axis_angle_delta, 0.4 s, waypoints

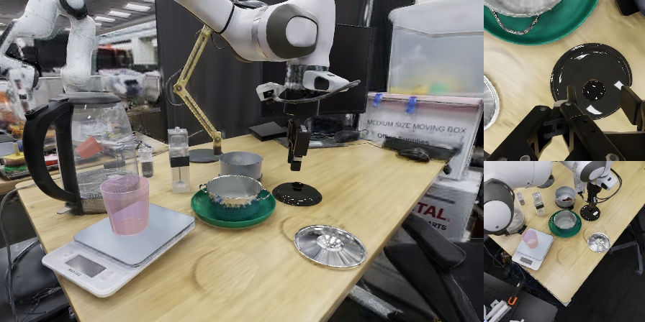R 720 -277 89, -2 4 -100, 90 44 0, 49. Camera 142 -441 290, 84 44 -32, 47 -88 3

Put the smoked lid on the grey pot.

position: 1.1 -1.2 -1.6; rotation: -0.62 -0.34 0.71 3.3; gripper: 4.9
